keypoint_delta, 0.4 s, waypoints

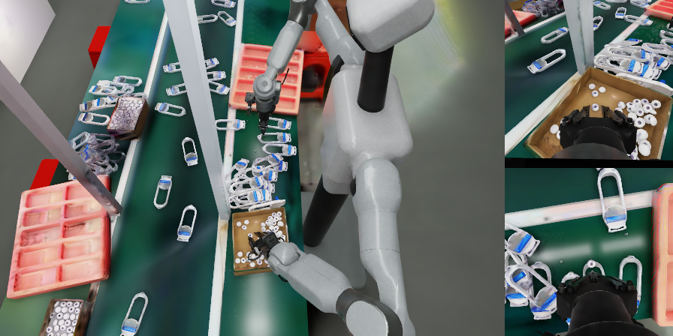R 53 1225 904, 1 100 0, 15 -1 99, 3. L 3 1227 422, -37 76 53, 82 0 57, 27. Camera 1272, 0 86 51, 100 0 0

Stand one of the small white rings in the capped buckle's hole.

R486504502500499505499499496 L500500500504500503496500497
